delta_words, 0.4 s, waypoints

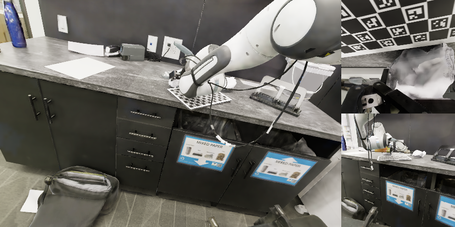R 108 322 869, -22 65 73, -96 0 -29, 88. Camera 368, 10 53 84, 98 -19 0

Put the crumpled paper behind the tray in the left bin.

R left 3 up 1 away 4 tipaway 0 close 40
